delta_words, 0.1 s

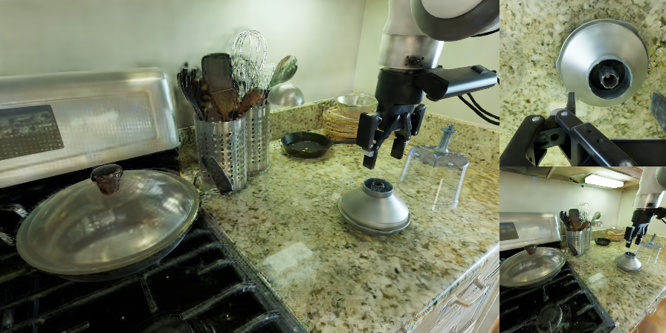R 247 243 481, -1 100 1, -87 0 -49, 74. Camera 381, -1 47 89, 100 1 0

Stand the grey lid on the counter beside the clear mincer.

R right 12 up 69 near 2 tipaway 0
